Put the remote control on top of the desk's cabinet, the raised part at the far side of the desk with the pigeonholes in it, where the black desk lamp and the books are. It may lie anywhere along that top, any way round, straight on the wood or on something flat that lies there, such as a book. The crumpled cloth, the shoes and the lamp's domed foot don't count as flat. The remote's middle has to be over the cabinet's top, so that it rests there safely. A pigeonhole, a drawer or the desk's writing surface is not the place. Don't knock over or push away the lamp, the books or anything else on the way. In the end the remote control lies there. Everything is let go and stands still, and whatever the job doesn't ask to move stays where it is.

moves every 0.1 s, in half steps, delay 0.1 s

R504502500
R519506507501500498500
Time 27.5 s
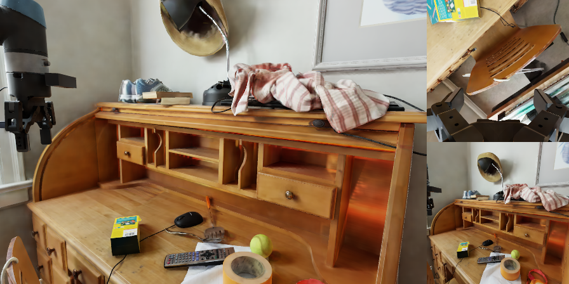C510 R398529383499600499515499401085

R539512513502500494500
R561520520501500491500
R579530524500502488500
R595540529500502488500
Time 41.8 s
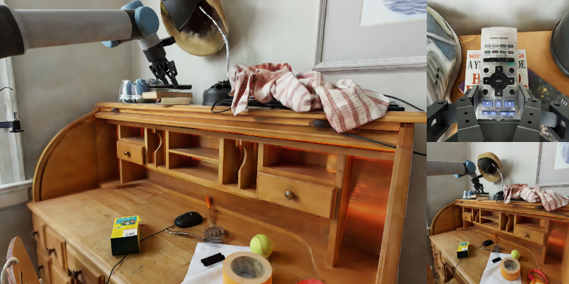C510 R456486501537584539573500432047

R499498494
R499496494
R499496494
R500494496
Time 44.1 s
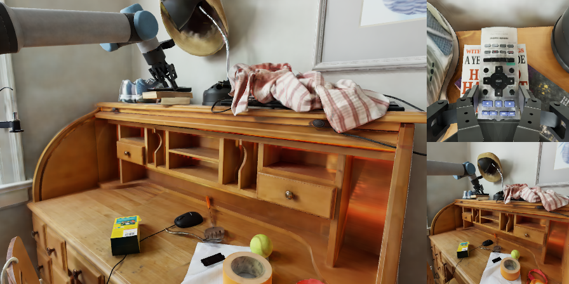C510 R456489500537584539573500432047

R498500499502500501528
R498498499500500500528
R499496497500500500521
R493490493500500500509
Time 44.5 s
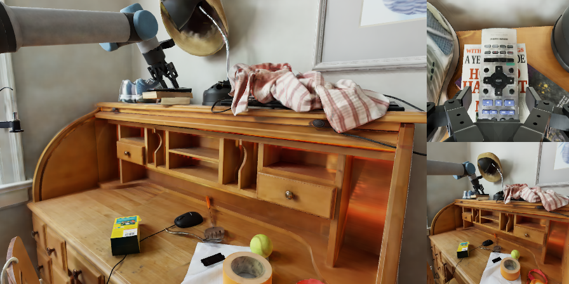C510 R455488500537584540573500432071

R487486487
R484480485
R484480485
R484480485
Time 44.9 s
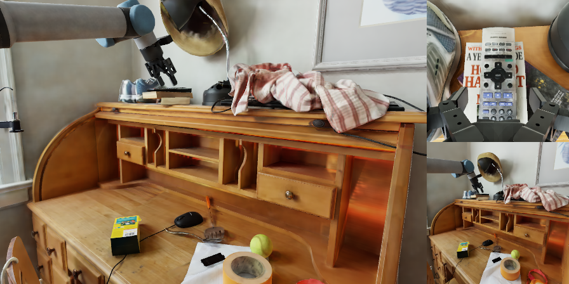C510 R454485498537584540573500432075

R482478484
R480478483
R480480483
R486488489
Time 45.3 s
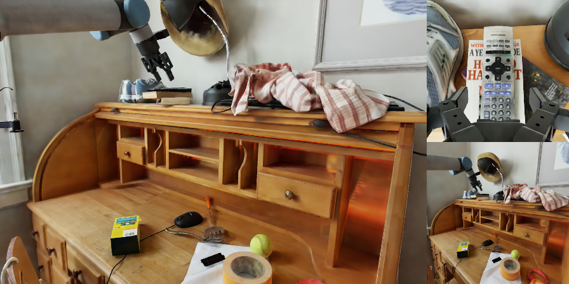C510 R451481494537584540573500432075

R486490489
R482490487
R477484481
R477484481
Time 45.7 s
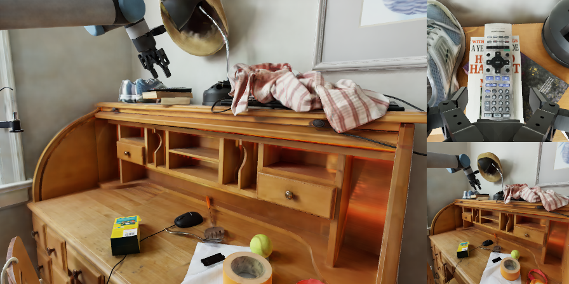C510 R448478492537584540573500432075

R478484479
R477486481
R477486481
R478486482
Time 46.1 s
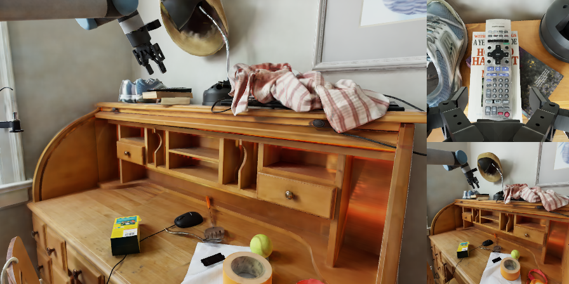C510 R445475488537584540573500432075

R484492488
R492498495
R496502500
hold
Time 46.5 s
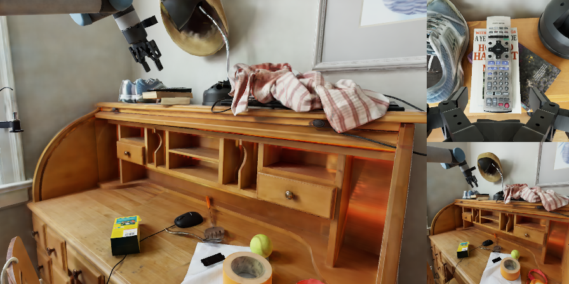C510 R443473486537584540573500432075

hold
hold
hold
hold
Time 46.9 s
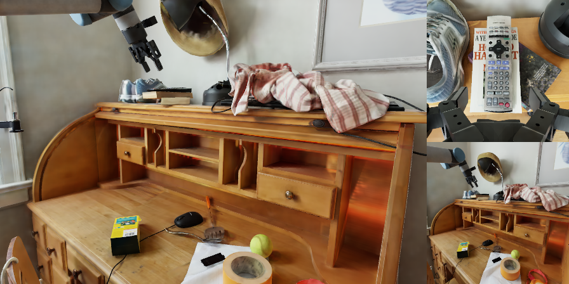C510 R442473486537584540573500432075

hold
hold
hold
hold
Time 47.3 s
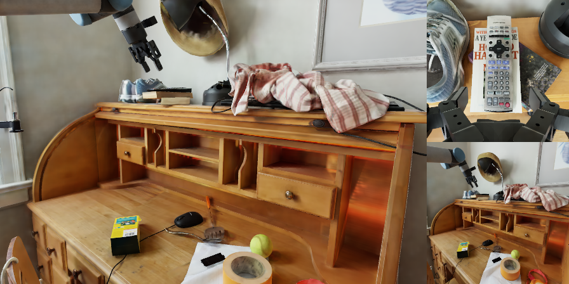C510 R442473486537584540573500432075

hold
hold
hold
hold
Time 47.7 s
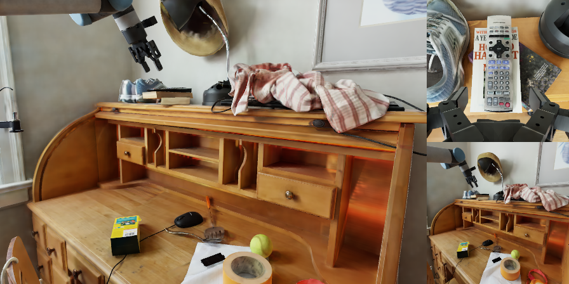C510 R442473486537584540573500432075

done
